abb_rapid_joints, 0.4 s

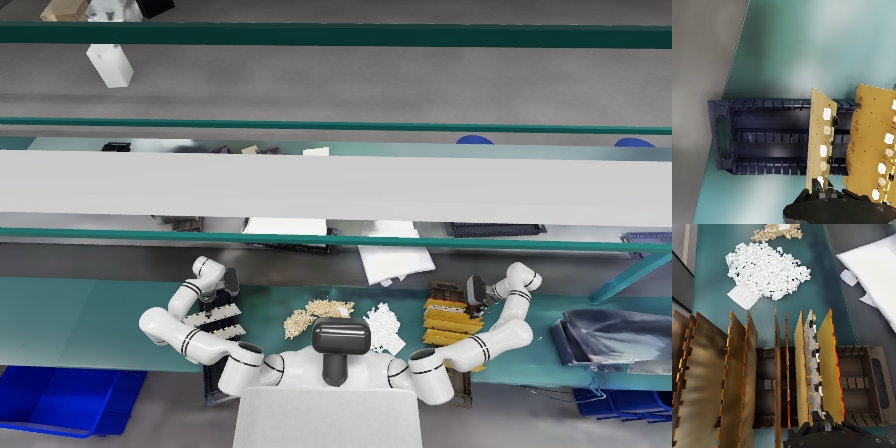R joints 30 57 -102 -35 -89 -95 65, 291 -489 122, 2 25 -97, 99 -11 0, 7. L joints -26 -50 115 88 106 93 -128, 252 500 134, -10 28 -95, -95 -32 0, 6. Camera -167 -16 1355, 56 3 -82, 4 -100 -1
T_ROB_R: MoveAbsJ [29.6,57.3,-101.8,-35.2,-88.9,-94.6,64.8], vmax, fine, tool0;
T_ROB_R: g_MoveTo 6.5;
T_ROB_L: MoveAbsJ [-25.6,-49.8,115.3,87.8,105.5,92.6,-127.6], vmax, fine, tool0;
T_ROB_L: g_MoveTo 6.5;

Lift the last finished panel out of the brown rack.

T_ROB_R: MoveAbsJ [31.5,51.3,-100.4,-37.1,-86.8,-101.1,67.4], vmax, fine, tool0;
T_ROB_R: g_MoveTo 0.0;
T_ROB_L: MoveAbsJ [-26.2,-50.3,115.5,90.7,105.6,93.2,-129.6], vmax, fine, tool0;
T_ROB_L: g_MoveTo 0.0;
